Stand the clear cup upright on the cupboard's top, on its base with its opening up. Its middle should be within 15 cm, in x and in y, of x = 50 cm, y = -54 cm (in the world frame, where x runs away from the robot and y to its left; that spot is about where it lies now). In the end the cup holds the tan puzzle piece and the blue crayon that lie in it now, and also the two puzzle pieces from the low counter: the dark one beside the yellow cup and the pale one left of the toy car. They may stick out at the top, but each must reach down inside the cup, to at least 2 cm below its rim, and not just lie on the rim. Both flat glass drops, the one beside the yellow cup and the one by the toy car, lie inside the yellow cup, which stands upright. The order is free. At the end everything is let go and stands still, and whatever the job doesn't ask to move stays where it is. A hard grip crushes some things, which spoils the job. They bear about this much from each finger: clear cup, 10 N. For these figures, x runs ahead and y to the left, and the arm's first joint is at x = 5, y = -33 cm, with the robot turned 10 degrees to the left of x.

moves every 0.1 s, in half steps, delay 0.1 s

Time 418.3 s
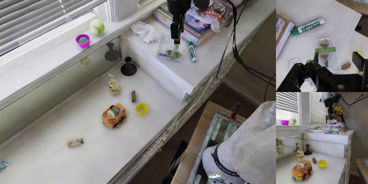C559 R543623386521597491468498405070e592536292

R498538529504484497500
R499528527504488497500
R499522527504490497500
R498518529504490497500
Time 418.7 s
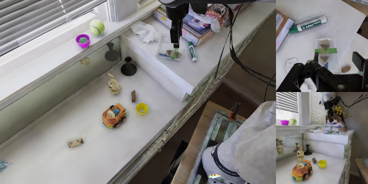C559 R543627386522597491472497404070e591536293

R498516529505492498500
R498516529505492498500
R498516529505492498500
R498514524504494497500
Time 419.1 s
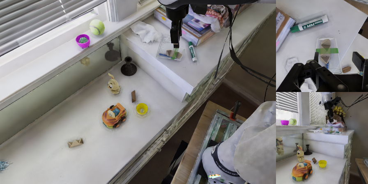C559 R543627387522597492474498404070e591537293

R498510517
R495504509
R495498504
R495494502
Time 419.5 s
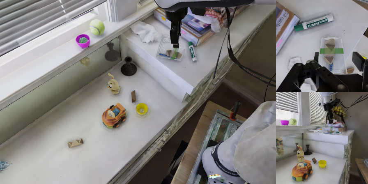C559 R543630389524597494476500403070e590537294

R497492501
R499494502
R501496498
hold
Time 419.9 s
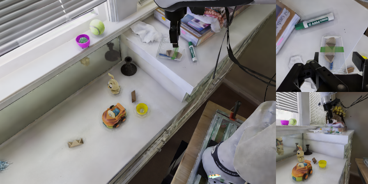C559 R542629390523597495476500403070e590537294

R502498496
R502498496
R502498496
R502498496
R502498496
R502498496
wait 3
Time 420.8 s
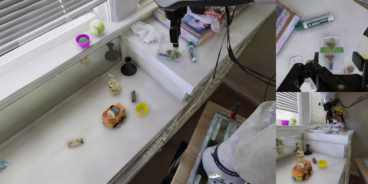C559 R543629390524597494476500403070e589537294

hold
R498506499
R496512498
R496516498
R494522499
R494528499
R494528499
R493530501
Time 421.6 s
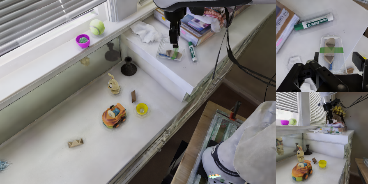C559 R543630389525597493476499403070e589537295

R492532502
R490532501
R492534502
R492534502
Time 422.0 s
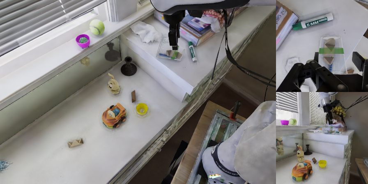C559 R542632389525596493477499403070e588537295

R492532502503504504500
R492532502503504504500
R492534502503504504500
R492532502502502505500
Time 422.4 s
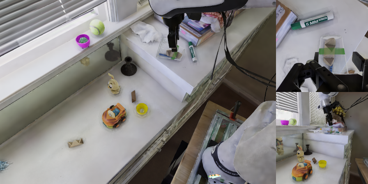C559 R542635389526596493477499403070e587537296

R492534502503502506500
R492534502503502506500
R492532502503502506500
R493532501502504505500
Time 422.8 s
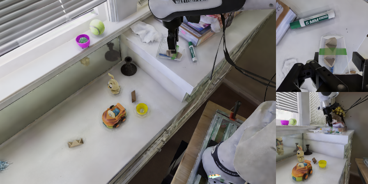C559 R542638389526596493477499403070e587537297

R493534501502504505500
R492530502502504505500
R492530502502504505500
R490528501502504505500
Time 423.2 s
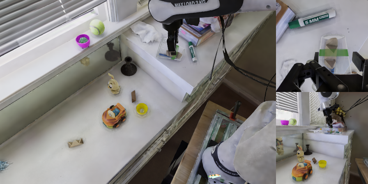C559 R542640389526596493477499403070e586537297

R491528500503504506500
R491528500503504506500
R491528500503504506500
R493528501502504505500
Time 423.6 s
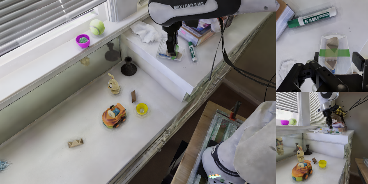C559 R542642389526596493477499403070e586537298

R493530501502504505500
R493530501502504505500
R493532501502504505500
R493536501502504505500
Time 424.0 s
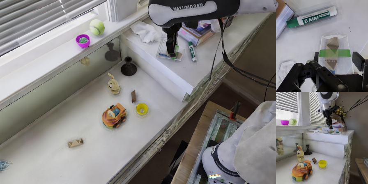C559 R542643389526596493477499403070e585537298

R493540501502504505500
R491542500502504505500
R491542500502504505500
R500500500500500500500
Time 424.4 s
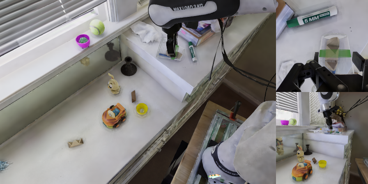C559 R542643390525596493477499403071e585537298

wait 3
R500488500
R500476500
R500460500
R498448499
R499446497
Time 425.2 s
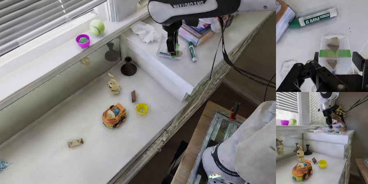C559 R543639390526596493476499403071e586537297

R498450495
R498466495
R499480493
R499490493
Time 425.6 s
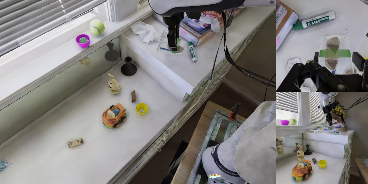C559 R542634390526596493475499403071e587537297

R501494494
R500496496
R500496496
R500496496
R500496496
R502498496
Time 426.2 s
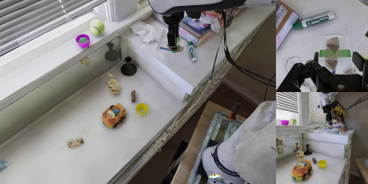C559 R542633390526596493476499403071e587537296

R504500497
R505502498
R505504498
R504504500
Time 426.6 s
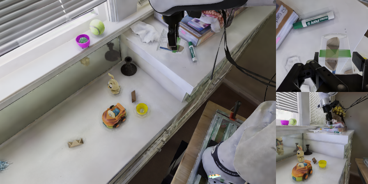C559 R542633390526596493477499403071e587537296

R503504499
hold
hold
hold
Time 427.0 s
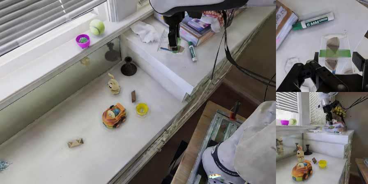C559 R543633389526596493477499403071e588537296

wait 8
R498500504501508503500
R496500503502518505500
R495498502503536511500
R489494499506550515500
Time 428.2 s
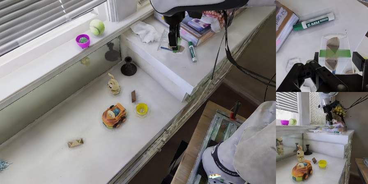C559 R543633390525597493474500404071e588537295

R484492496509562521500
R483492493510570524500
R482492492512572527500
R484492491514574528500
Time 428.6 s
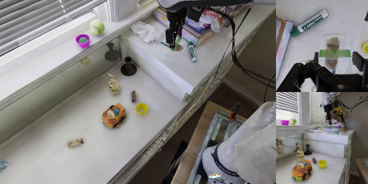C559 R542632391516599493449502414071e590537294

R485492490519572528500
R483494489521572528500
R483494486524570527500
R484494484527570526500
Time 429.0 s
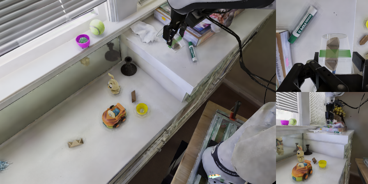C559 R541631392503600502423503437071e596536288

R485496485530568524500
R491496488535566519500
R494498490539564517500
R496498491542562514500
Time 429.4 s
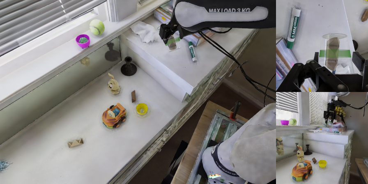C559 R538630392495598520406502465071e601537279

R499500493544560511500
R501502494545560509500
R503504495549558506500
R503506499551556503500
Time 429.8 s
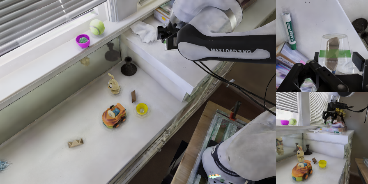C559 R537629392501588547400503497071e599538268

R504508500553552499500
R505508503555550496500
R503508506556546494500
R501508510559544492500
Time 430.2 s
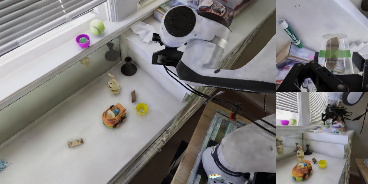C559 R536632391517572567402504521071e589539261

R503510511556540490500
R502512513551536490500
R497514514541528493500
R490516518531522497500
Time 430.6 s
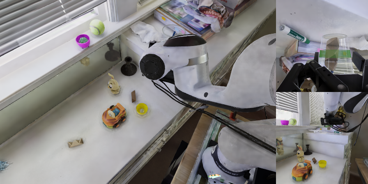C559 R538635390532552579407504535071e578541259

R487508520518516501500
R481500522510510503500
R481492522506508506500
R482488520503506506500
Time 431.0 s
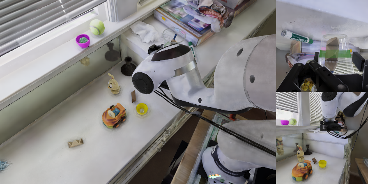C559 R539638391538543582409504541071e574540262

R481488517503506506500
R482488515503506506500
R484492512503504504500
R489498508
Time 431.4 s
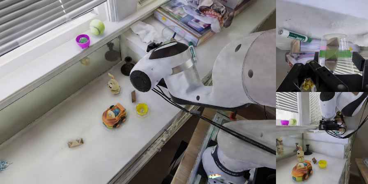C559 R537636392539543582409502542071e574540264

R495502504
hold
hold
hold
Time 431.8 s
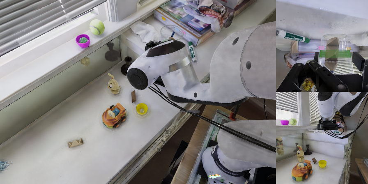C559 R536637393539543581410501543071e573539267

R503496499
R503496499
R503496499
R503496499
R503496499
R503496499
R504496497
R504496497
R502496496
R502498496
hold
R502502496
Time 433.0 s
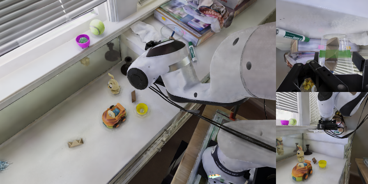C559 R536636393539543582410501543071e573539267

hold
hold
hold
hold
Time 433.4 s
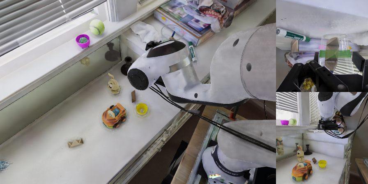C559 R536636393539542582410501543071e573539266

hold
R498510499
R497520501502500501500
R499528502
R500534504503500499500
R501534507
R498532508
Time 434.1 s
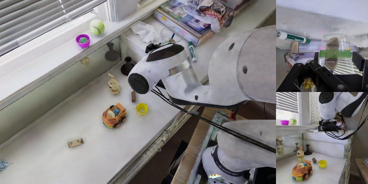C559 R537639392539541583409502542071e573539267

R497528510
R495524509
R495518509
R495512509
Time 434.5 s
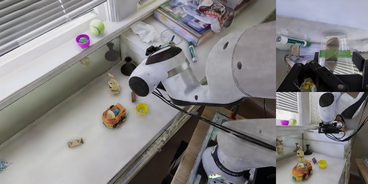C559 R537641392539541582409502542071e572539269

R495510509
R494508511
R494508511
R493508508
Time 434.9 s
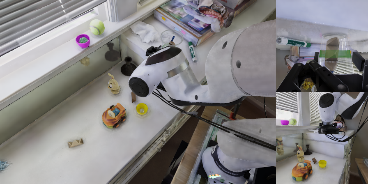C559 R537642392539540583409502542071e572539270

R493506508
R494504503
R496504503
R498504499
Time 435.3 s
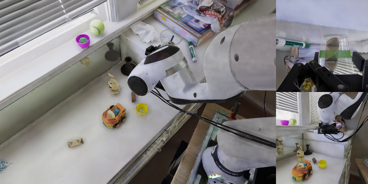C559 R536642393540541582410501543071e572539273

hold
hold
R503496499
R503494499
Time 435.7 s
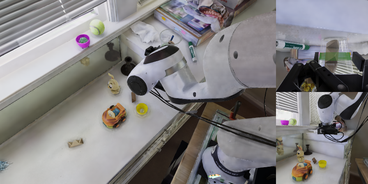C559 R536643393540542582410501543071e572538274

R503494499
R503494499
R503494499
R503494499
R503494499
R503496499
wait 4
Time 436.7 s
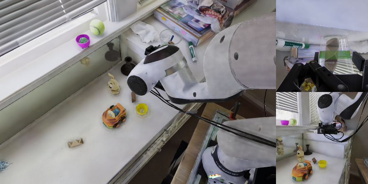C559 R536642393540541582410501543070e572538273

hold
hold
hold
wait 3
R497500501500500500518
